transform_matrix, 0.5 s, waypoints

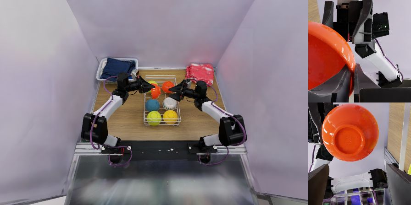R 316 -74 246, 42 90 -13, -4 -12 -99, 70. L 325 46 298, 35 -93 -10, 0 -11 99, 6. Camera -165 49 952, 49 -1 -87, -1 -100 1
right matrix: 0.906 -0.043 0.421 0.316 -0.423 -0.122 0.898 -0.074 0.013 -0.992 -0.129 0.246; gripper: 0.070
left matrix: 0.937 -0.003 0.348 0.325 0.346 -0.112 -0.932 0.046 0.042 0.994 -0.104 0.298; gripper: 0.006

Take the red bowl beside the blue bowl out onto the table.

right matrix: 0.907 0.055 0.418 0.350 -0.373 -0.361 0.855 -0.089 0.198 -0.931 -0.307 0.240
left matrix: 0.895 -0.093 0.436 0.340 0.342 -0.484 -0.805 0.119 0.286 0.870 -0.402 0.273; gripper: 0.000
